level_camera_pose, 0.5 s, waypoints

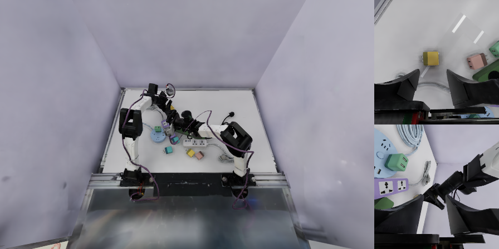R -126 777 529, -91 26 34, -18 -95 25, 54. L -148 876 687, 57 71 42, 60 -1 -80, 70. Camera 944, 0 86 52, 100 0 0
R469694382409526534482405525054 L463719422557571542560499420070

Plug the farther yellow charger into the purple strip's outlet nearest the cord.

R467693381409525533481404522055 L464720425558568546562500422069
